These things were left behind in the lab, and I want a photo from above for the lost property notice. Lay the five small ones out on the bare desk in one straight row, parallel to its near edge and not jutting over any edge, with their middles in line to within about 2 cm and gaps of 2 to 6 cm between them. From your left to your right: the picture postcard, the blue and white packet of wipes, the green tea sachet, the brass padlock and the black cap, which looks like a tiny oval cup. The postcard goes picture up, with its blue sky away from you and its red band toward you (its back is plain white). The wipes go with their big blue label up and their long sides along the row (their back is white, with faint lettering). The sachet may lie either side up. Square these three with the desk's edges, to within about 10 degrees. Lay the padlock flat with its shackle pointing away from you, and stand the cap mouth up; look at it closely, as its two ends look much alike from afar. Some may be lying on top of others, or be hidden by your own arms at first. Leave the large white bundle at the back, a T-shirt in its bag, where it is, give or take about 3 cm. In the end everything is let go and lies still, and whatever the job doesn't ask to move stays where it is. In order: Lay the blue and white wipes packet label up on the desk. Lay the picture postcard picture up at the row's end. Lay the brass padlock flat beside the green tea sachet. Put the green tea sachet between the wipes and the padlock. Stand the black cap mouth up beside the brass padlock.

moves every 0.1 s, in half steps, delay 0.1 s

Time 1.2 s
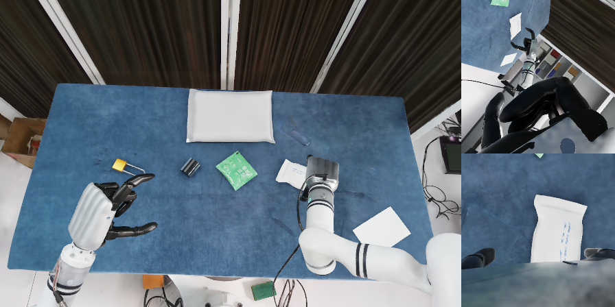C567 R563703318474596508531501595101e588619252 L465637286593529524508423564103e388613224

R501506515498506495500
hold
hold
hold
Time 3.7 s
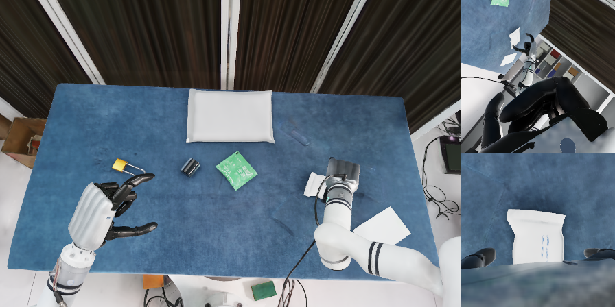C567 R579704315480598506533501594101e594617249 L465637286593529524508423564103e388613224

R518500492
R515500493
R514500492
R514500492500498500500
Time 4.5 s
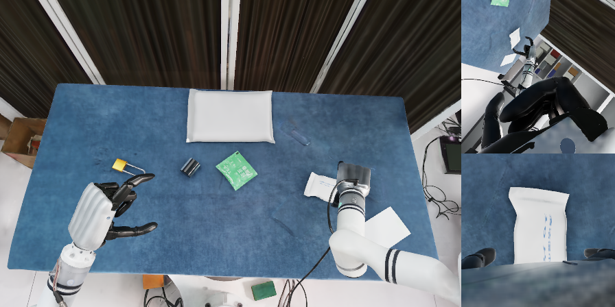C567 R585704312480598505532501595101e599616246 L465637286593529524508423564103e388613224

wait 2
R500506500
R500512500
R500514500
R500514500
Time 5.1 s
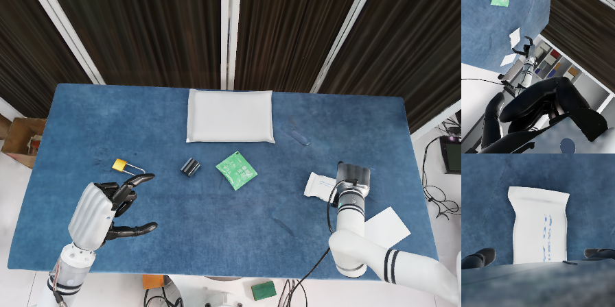C567 R585705312480598505531501595101e599616246 L465637286593529524508423564103e388613224

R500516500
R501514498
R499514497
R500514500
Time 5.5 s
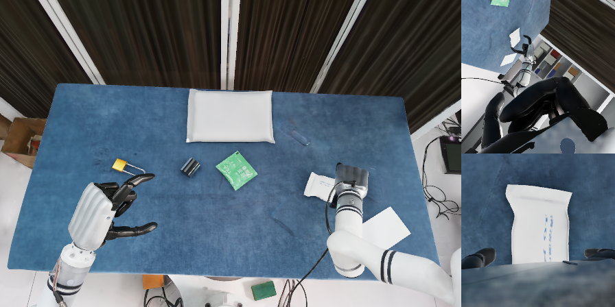C567 R585708312480598505531501595101e598618246 L465637286593529524508423564103e388613224

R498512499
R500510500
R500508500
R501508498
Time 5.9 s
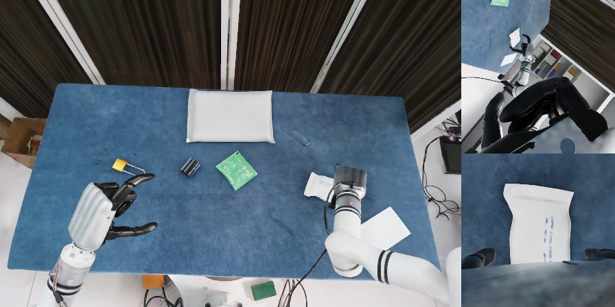C567 R585710312480598505531501595101e597620246 L465637286593529524508423564103e388613224

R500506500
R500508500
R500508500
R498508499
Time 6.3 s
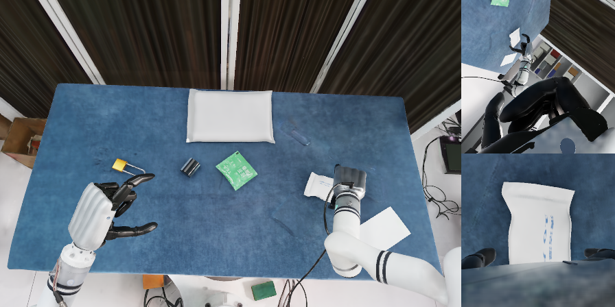C567 R585711312480598505531501595101e597620245 L465637286593529524508423564103e388613224

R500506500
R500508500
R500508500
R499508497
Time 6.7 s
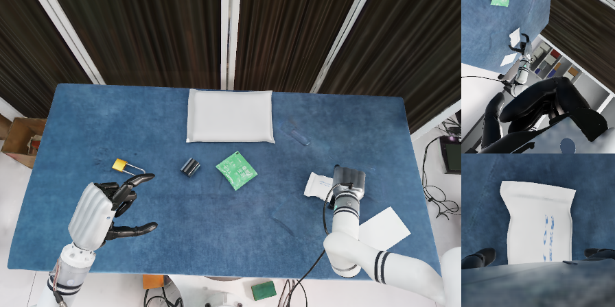C567 R585713312480598505532501595101e597621245 L465637286593529524508423564103e388613224

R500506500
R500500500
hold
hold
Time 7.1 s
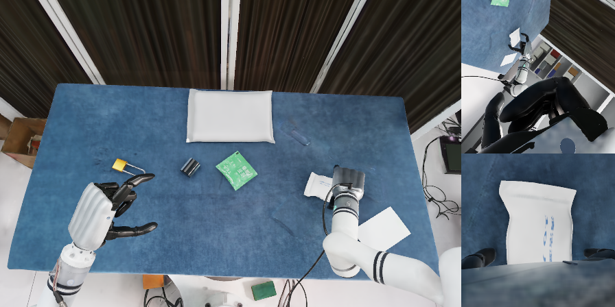C567 R585713312480598506531501595100e596622245 L465637286593529524508423564103e388613224

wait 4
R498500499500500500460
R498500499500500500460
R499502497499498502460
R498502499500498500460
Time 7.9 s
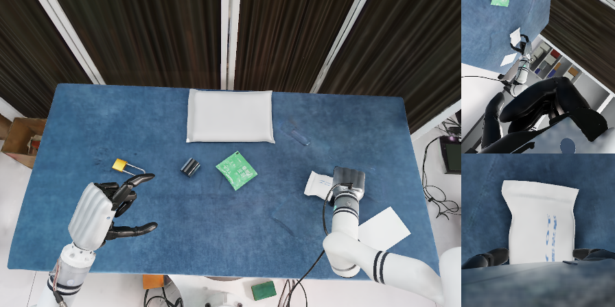C567 R585713312480598506532501595075e596622245 L465637286593529524508423564103e388613224

R498502499500500500460
R498502499500500500460
hold
hold
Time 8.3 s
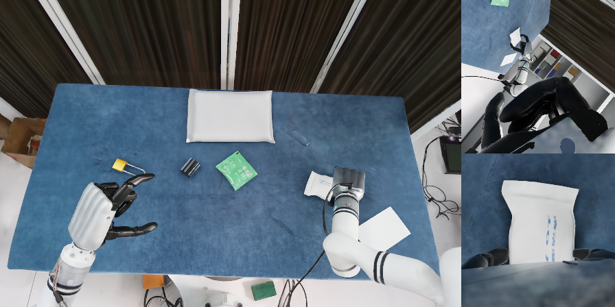C567 R585713312480598506531501595075e597621245 L465637286593529524508423564103e389614225

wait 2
R492478499502500505490 L527520519480506486500
R484454498507500509490 L552542537460514470500
R456438503522502526490 L569552543451516464500
R432440504534504541490 L568552545451516464500
R416448496530502550490 L569552543451516464500
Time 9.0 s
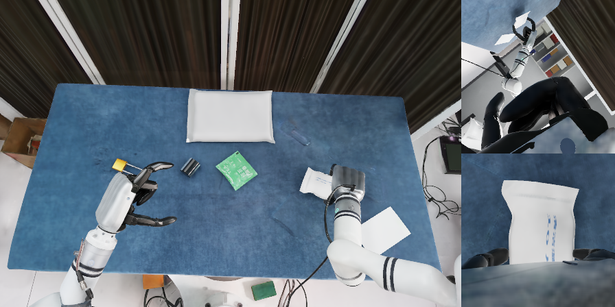C567 R577705312466593515532496595075e600620243 L475645293599513509500443582103e393618231

R412452494527502553490 L566554545453516467500
R409450497524502554490 L569552543453516467495
R407450497519500557490 L568552545453516467495
R407450497516496560490 L569552543451516464500
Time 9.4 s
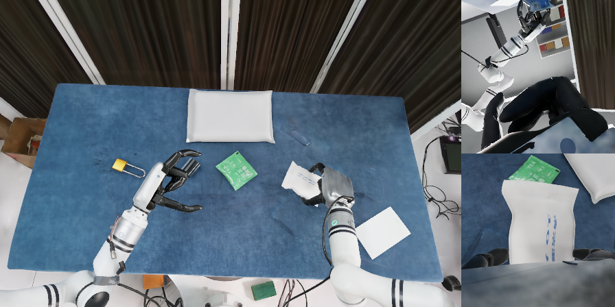C567 R558695311434569531537492593075e605625235 L488656303599487497500476597102e402624241

R409452497514494559490 L569554543453516467500
R412454496510490557490 L545534523473510481500
R410452496510486557490 L519512507494504498500
R415454498511482556490
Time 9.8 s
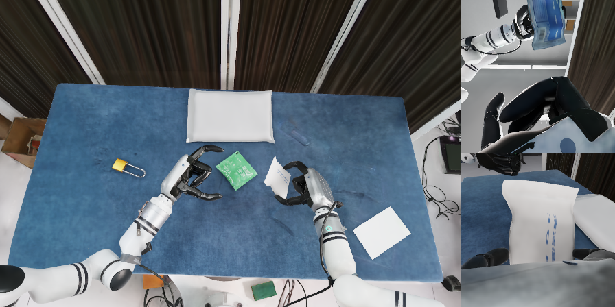C567 R540686310412536532534499594075e606629230 L498664309595468495506501600101e411628247

R417458498510480553490
R422464498509476549490
R423464499512472547490
R432472498512472541490
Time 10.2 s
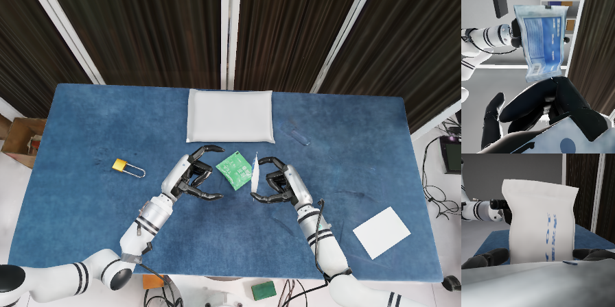C567 R520675309402489517517504598076e604636225 L498664309595468494506500600100e411628247

R441480499512472535490
R466492500509484516490 L522502500
R487504499508494497490 L541504499
L552504494
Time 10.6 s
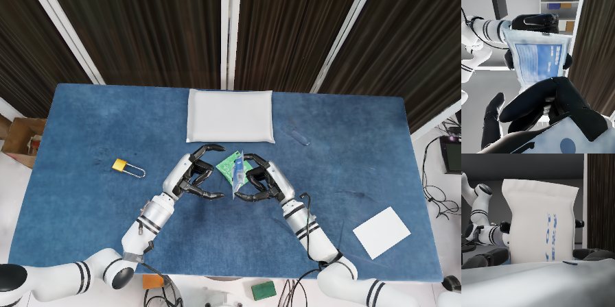C567 R510671309405468502502501600076e598640227 L501664310595470495506500600100e412629248

L549506495
L536504496
L525502497
L511502500499500497460
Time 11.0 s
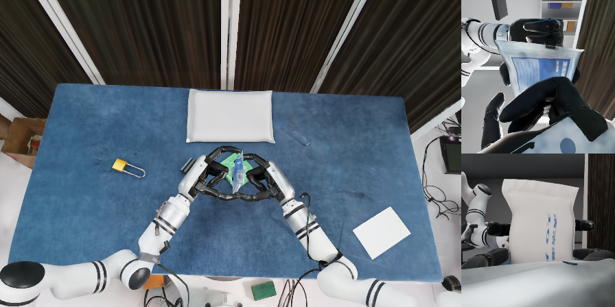C567 R510671309405469502502500600076e598640228 L509665309595469494506500600100e417632249

L504502500499500497460
L501500498500500500460
L501500498500500500460
L501500498500500500460
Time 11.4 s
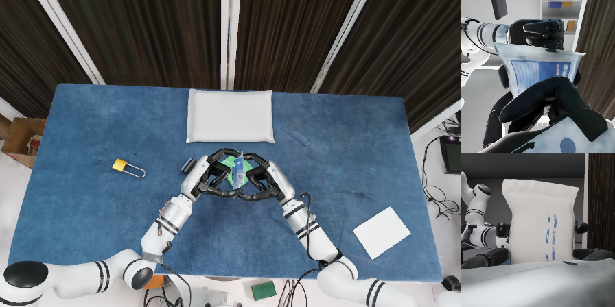C567 R510671309405469502502500600076e598640228 L509665309595469494506500600075e417632249

L501500498500500500460
hold
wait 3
R500498500500500500521
R500498500500500500521
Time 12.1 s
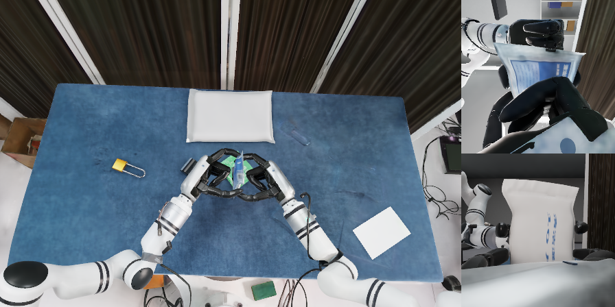C567 R510671309405469501502499600076e598640228 L509665309595469494506500600075e417632249

R500500500499500502517
R502502501500502500505
hold
hold
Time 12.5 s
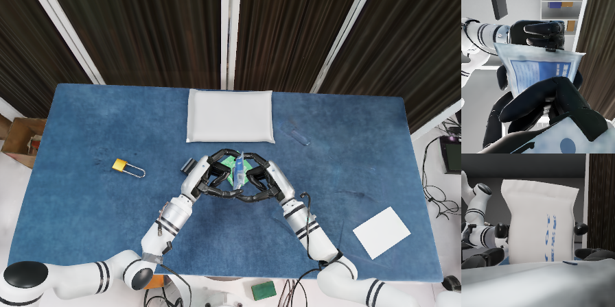C567 R510671309405469501502499600084e598640228 L510665309595469494506500600075e417632249

hold
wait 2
R513502501
R523502500
R548506499 L457530494500500528490
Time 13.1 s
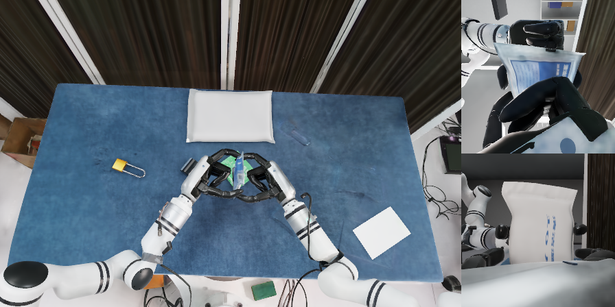C567 R511671309405468502502500600085e599640227 L510665309595469494506500600075e416631249

R563510496 L416558485502500556490
R589526491486512480500 L385570488500498566490
R603538482473522464500 L388566485500498566490
R604528473465526468506 L391568484502498567490
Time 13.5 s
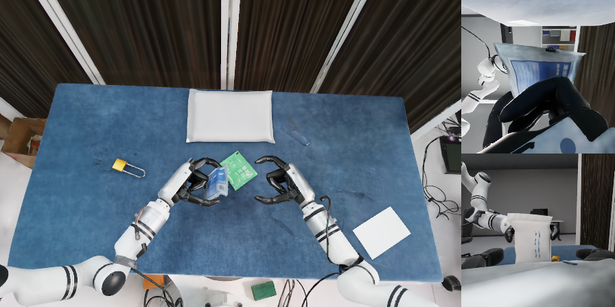C567 R526676308403480509508505600085e606634223 L494676305600507494506500600075e406621248

R596524472466526470506 L392566485501498565490
R602526475465530469506 L392566485501498565490
R611534474464530460505 L395564484501500565490
R615536473463530456506 L397564484501500565490
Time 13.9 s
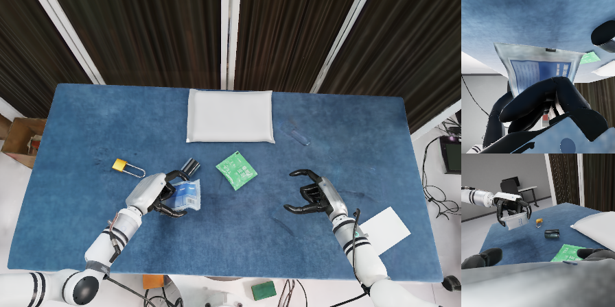C567 R547683303405509531532524592088e616621219 L472691301584554494506501600075e401609248

R614534475465530457505 L399564485501498565490
R614534477465530457506 L405564485502498563490
R613534479464530454505 L414566484501498558490
R613534479464530454505 L453554489501498532490
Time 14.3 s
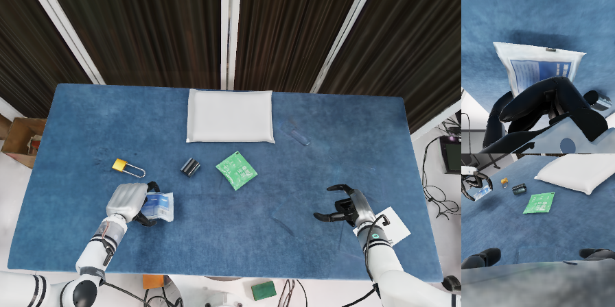C567 R571692297422546542560533573092e615605231 L451705298550587496505502600075e404607251

R612534481466530455505 L487542495501500509490
R614536481466530455506 L498522499
R612538481465530457505 L499508497
R612540481465530457506 L499500502500500500521
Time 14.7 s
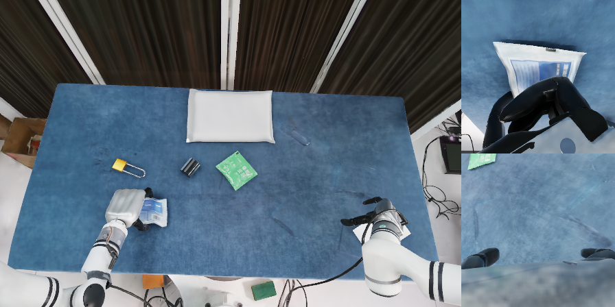C567 R595700291451578539583527549095e607602242 L447712297541591496505502600075e407612252

R614540481465532457505 L499500502500500500521
R566524491480518473500 L499500502500500500517
R519506501497506492500
L499488502
